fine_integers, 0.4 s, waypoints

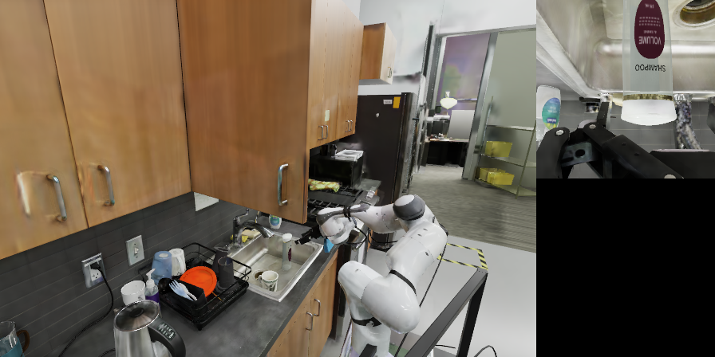R 442 -521 80, 83 -3 -55, 4 100 0, 89. Camera -34 741 802, 45 -85 -27, -88 -47 0
44246,-52140,7993,419,21576,-231,8850

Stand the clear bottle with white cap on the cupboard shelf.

51095,-52287,3355,434,21601,-287,8835
